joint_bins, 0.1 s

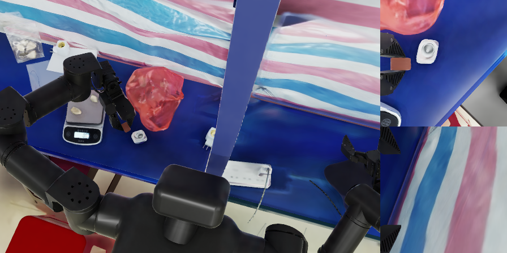R joints 3 -24 -34 -121 10 57 68, 483 -447 166, 75 29 -59, 38 -93 2, 108. L joints -77 70 -97 -95 -1 -19 -73, 349 305 43, -18 -17 -97, -71 70 1, 21. Camera -104 -54 1572, 31 9 -95, 27 -96 0

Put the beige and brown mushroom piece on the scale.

128 128 128 128 128 128 128 255 126 129 129 126 129 129 125 40
